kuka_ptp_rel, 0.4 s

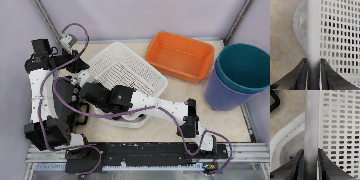R joints 79 123 134 -53 35 9, 201 196 279, 66 47 -58, 70 -67 25, 13. L joints 15 81 87 -56 53 27, 339 270 306, 58 -66 -48, -63 -73 25, 15. Camera -164 14 968, 48 3 -88, 0 -100 -4

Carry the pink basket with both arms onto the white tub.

R: PTP_REL {A1 -0.48, A2 2.07, A3 1.19, A4 -2.56, A5 -1.15, A6 0.48}
R: GRIP(0.0)
L: PTP_REL {A1 1.04, A2 -0.24, A3 -6.88, A4 5.27, A5 2.50, A6 -0.94}
L: GRIP(0.0)
